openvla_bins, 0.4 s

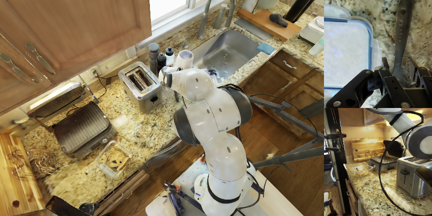R 110 -152 1064, -2 32 95, -98 18 -8, 33. Camera 938, 0 -46 -89

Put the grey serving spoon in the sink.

126 134 137 128 129 127 96
